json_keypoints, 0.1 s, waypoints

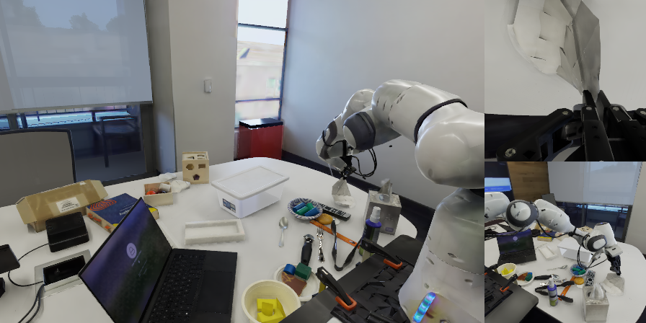R 592 -604 121, 8 -39 -92, 99 -10 13, 9. Camera -77 576 662, 73 -59 -36, -62 -79 4
{"arm": {"points": [582.7, -557.4, 231.3, 578.0, -602.3, 119.2, 606.2, -605.2, 122.8]}}

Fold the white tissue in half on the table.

{"arm": {"points": [551.0, -550.9, 232.9, 534.3, -582.9, 118.0, 553.6, -589.5, 118.8]}}
